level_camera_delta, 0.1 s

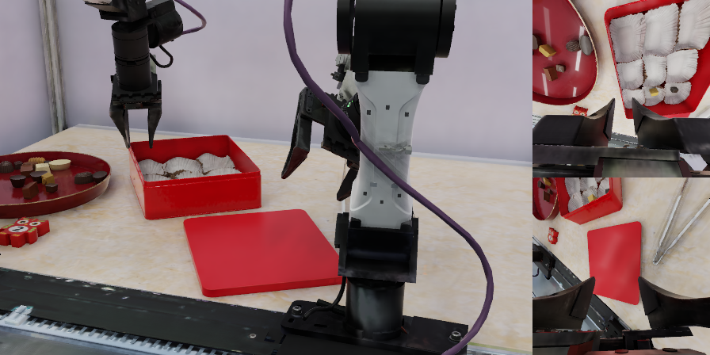R 70 322 940, -47 68 57, 88 44 19, 86. L -221 329 1167, -1 96 28, 99 -2 12, 34. Camera 435, 0 32 95, 100 0 0

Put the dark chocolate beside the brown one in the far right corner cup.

R500500500500500500499 L463491502503508499501
